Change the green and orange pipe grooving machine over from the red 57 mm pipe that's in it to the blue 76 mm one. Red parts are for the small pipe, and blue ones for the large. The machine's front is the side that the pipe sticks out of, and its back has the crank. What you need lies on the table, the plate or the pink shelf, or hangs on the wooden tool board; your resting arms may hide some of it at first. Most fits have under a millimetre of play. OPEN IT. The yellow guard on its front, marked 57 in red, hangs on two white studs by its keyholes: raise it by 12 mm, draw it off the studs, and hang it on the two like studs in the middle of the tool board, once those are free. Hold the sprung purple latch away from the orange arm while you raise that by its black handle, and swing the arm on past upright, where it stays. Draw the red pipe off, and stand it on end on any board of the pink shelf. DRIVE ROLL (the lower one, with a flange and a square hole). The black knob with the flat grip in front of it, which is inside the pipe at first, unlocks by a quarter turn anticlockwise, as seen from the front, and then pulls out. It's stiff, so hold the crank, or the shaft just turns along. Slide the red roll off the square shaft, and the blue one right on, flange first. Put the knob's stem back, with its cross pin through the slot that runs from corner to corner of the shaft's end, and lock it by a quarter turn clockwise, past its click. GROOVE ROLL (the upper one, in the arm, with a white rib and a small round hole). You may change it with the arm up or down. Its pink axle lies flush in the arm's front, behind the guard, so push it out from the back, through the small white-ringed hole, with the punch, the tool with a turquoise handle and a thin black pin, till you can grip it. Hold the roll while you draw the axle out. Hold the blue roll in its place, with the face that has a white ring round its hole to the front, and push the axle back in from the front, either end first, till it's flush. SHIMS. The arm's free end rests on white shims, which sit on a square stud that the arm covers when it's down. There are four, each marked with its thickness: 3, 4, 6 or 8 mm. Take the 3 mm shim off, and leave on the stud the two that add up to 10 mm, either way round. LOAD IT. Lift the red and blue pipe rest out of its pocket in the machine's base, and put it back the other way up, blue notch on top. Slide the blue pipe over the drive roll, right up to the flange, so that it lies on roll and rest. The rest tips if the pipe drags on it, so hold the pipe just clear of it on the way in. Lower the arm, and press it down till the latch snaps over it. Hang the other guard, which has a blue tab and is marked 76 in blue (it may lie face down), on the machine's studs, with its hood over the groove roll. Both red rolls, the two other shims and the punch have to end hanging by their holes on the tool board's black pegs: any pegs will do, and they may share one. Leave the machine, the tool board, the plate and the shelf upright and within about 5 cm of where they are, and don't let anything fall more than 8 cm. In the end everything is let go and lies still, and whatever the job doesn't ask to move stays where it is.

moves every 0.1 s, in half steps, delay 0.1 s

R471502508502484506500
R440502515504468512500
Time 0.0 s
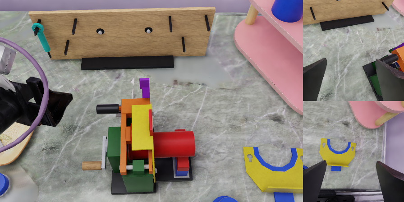C559 R577609302510558581596474507088 L449625331544527586589474463088

R423502519508454517500
R415494522511446520500
R418488523515444521500
R416482524518440522500
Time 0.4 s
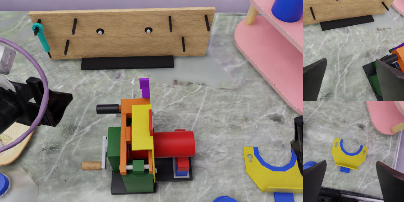C559 R567612303490560580595482525088 L449625331544527586589474463088

R419482524519440523500
R418482523519438523500
R415480522519436523500
R414480521519434523500
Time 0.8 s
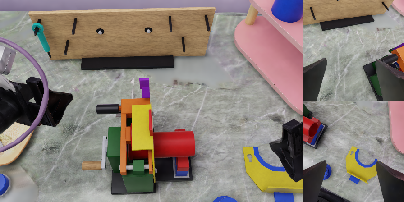C559 R559612304468555577589490544088 L449625331544527586589474463088

R413478516522434524500
R413476514522434524500
R415474509523436522500
R418474510523438522500
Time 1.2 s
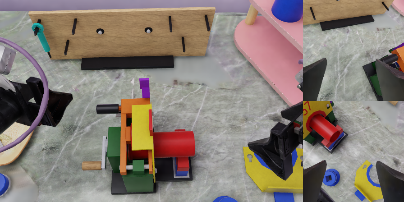C559 R548613306442548565574499567088 L449625331544527586589474463088

R418472510524440524500
R419470508524440524500
R417466505526438525500
R418466504526438525500
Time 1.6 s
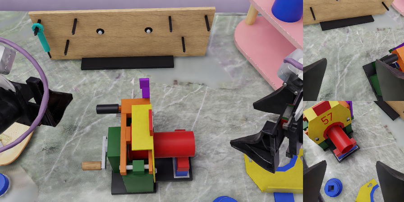C559 R537612308421538549553503585088 L449625331544527586589474463088

R422470502526438525500
R422474499524438524500
R425470496524440524500
R432468496524444524500
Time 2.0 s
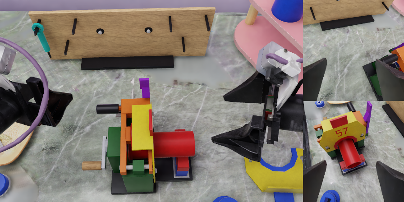C559 R528612310409528531533504594088 L449625331544527586589474463088

R445464496523454522500
R458464496521464519500
R466466496517470515500
R470472498514476511500
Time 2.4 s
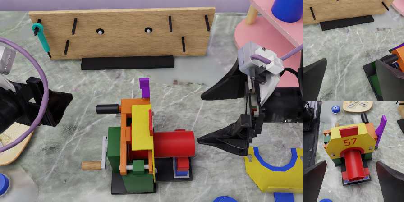C559 R519614311403519511512504599088 L449625331544527586589474463088

R473476499512478508500
R475478497510480510500
R478476498509482508500
R479478499509482508500
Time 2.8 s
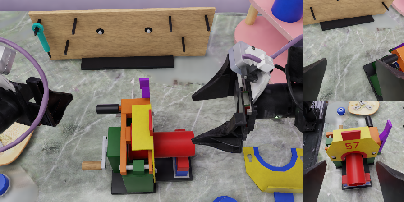C559 R517615311402518505506505600088 L449625331544527586589474463088

R480476498509484508500
R485472497511486507500
R488472494511488507500
R491470495512490508500
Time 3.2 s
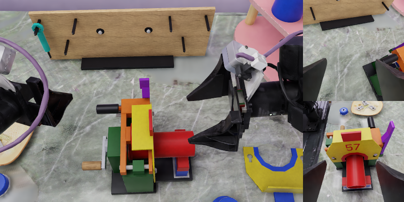C559 R515616312401517501502506600088 L449625331544527586589474463088

R492472493511490507500
R492472493509492505500
R494474492508492507500
R495478494507492505500
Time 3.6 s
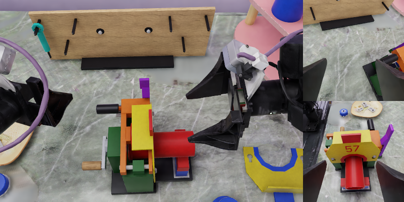C559 R515615312401516500500504600088 L449625331544527586589474463088

R496484495505494503500
R497488497
R499496498
R500504497
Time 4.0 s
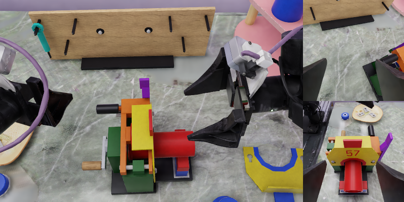C559 R514612311401514497497500600088 L449625331544527586589474463088

R502504499
R502504499
hold
hold
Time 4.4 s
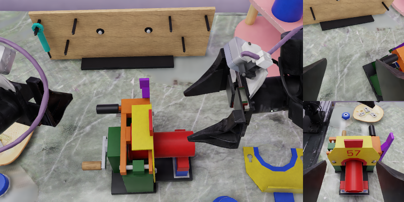C559 R514612311401514497497501600088 L449625331544527586589474463088

hold
hold
hold
R483510514501506502484
